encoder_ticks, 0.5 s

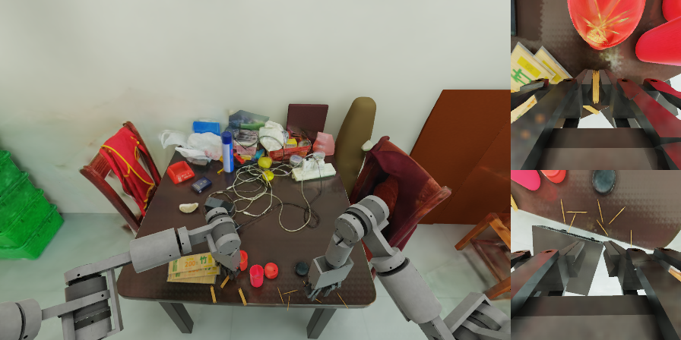R joints 117 -96 -101 -96 8 118 19, 386 -188 132, 0 1 -100, 28 -96 0, 27. L joints 48 104 -41 -55 -26 85 -33, 490 93 38, 2 -1 -100, -55 -84 0, 9. Torso joints 88. Base. Camera 105 -1 900, 73 0 -68, -1 -100 0
3377,957,896,957,2144,3394,2261,27,2593,3232,1585,1418,1755,3011,1671,9,88,0,0,2048

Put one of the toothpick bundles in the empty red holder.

3377,957,896,957,2144,3394,2261,29,2618,3183,1641,1259,1777,3023,1587,5,88,0,0,2048
